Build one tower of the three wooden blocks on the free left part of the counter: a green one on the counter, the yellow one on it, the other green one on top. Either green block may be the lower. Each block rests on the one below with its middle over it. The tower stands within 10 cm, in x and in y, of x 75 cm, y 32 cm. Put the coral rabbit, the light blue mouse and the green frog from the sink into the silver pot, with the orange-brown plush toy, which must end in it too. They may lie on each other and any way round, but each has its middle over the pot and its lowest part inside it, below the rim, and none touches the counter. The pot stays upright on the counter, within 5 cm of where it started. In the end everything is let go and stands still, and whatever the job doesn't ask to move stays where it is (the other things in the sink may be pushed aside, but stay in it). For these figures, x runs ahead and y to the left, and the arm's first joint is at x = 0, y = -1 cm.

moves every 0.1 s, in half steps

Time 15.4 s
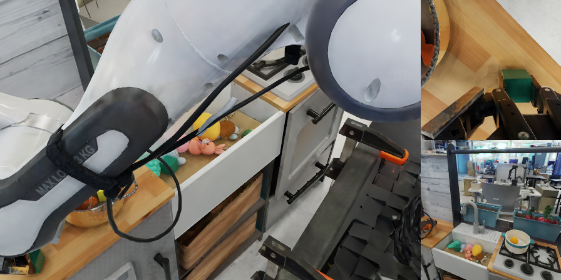C547 R430664340500600501497501400028e535544326

R498496496
R498498496
R500498496
R500498496
R500498496
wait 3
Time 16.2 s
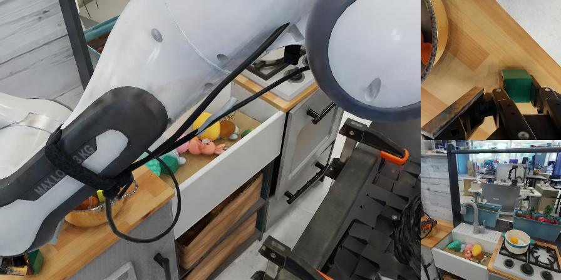C547 R429663340499600500496500400028e535544326

hold
R502500499500500500519
R502500499500500500519
R502500499500498500519
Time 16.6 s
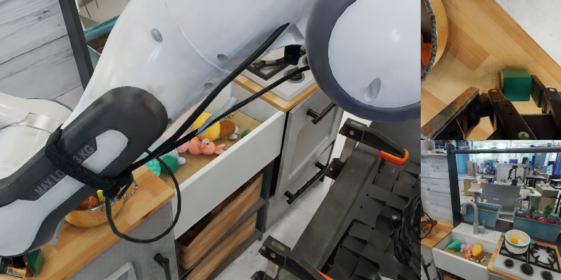C547 R429663340499600500496500400041e535544326

R502500499500498500511
hold
hold
hold
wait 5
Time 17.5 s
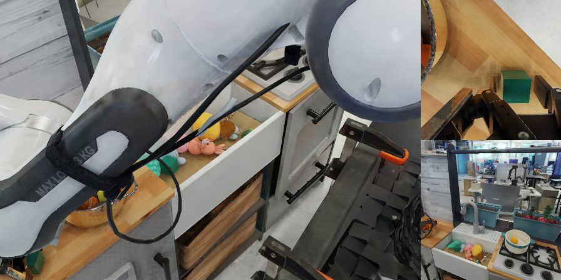C547 R430664340500600500497500400048e535543326

hold
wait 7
R501476502
R501450502
R506408504
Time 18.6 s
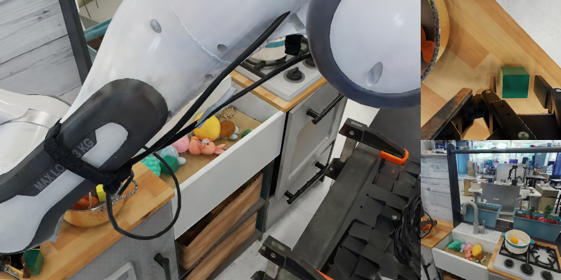C547 R429661340499600500498500400048e535540327

R513374505
R532384525502496495494
R552406544506492490494
R563436554508488489500
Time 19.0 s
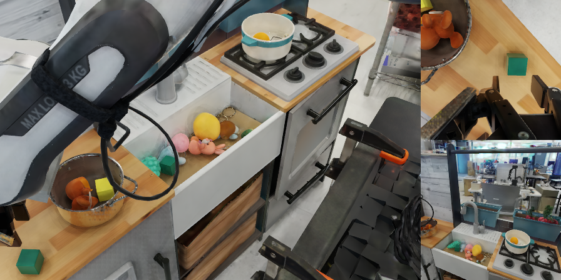C547 R430644345498600502500502400041e536525331

R572472563511482486500
R572494572513480485500
R568506578513478485500
R549506556510484489500
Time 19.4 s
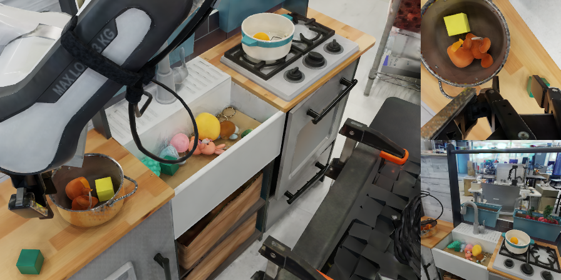C547 R440643355504600507510507401041e539518335

R545504556511484490500
R539502554511484490500
R536500556512484492500
R531500552510486493500
